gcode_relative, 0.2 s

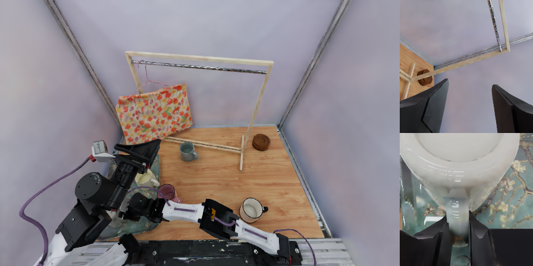R 148 375 56, 0 91 -42, 100 0 0, 17. L 243 151 478, 95 -29 13, -22 -32 92, 56. Camera -55 1 873, 66 1 -75, -1 -100 -3

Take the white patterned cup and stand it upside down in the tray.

T1 G91 G1 X0.5 Y0.0 Z0.0 A0.0 B0.0 C0.0 S0.0
T2 G91 G1 X0.0 Y0.0 Z0.0 A0.0 B0.0 C0.0 S56.4
